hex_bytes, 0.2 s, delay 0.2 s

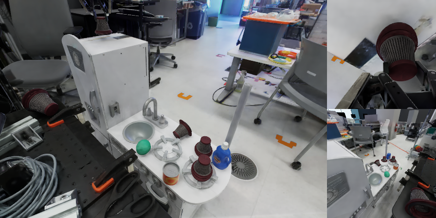R -290 123 880, -3 94 35, -100 -2 -2, 46. Camera 595, 2 59 81, 100 -3 0

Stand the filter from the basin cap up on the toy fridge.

81080584C800800800EF7
